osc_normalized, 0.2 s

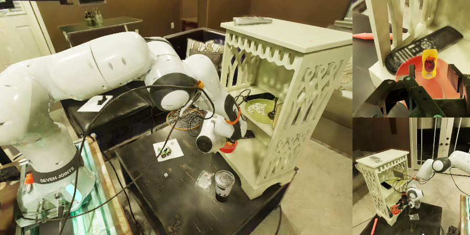R 734 57 189, 76 38 -53, 48 -87 7, 46. Camera 114 -496 895, 40 71 -58, 86 -51 -4

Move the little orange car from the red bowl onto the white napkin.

[0.002, 0.002, 0.004, -0.001, -0.005, -0.003, -0.09]
